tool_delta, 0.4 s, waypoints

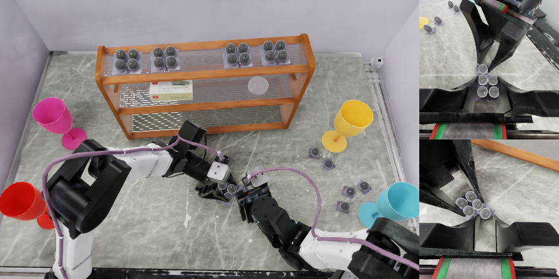R 92 833 243, -38 49 79, 90 -1 44, 35. L 49 824 252, 86 35 -38, -40 -1 -91, 50. Camera 852, -1 90 44, 100 1 0

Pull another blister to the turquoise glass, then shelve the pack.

R506493503504502499499 L500500500499500499496
